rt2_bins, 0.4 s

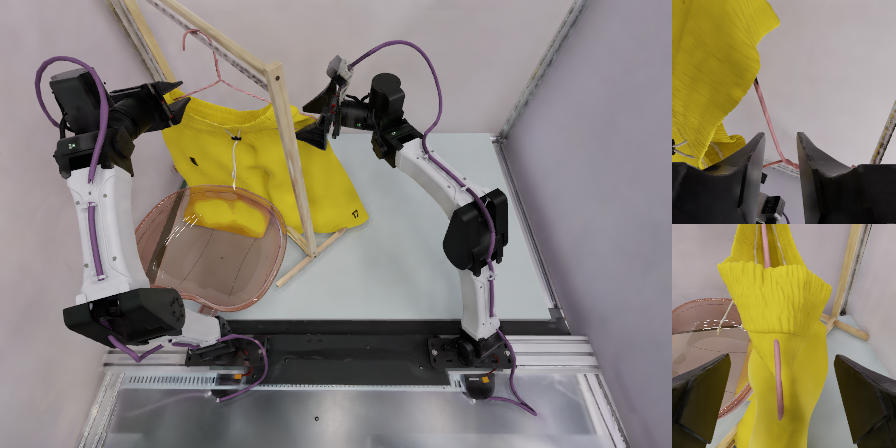R 446 99 368, 15 99 8, 99 -16 0, 86. L 423 341 460, 95 -7 -30, 31 17 94, 26. Camera -121 3 852, 51 3 -86, 1 -100 -3

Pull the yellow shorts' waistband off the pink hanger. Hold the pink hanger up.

0 129 134 128 128 127 127 0 138 127 123 128 128 128 194
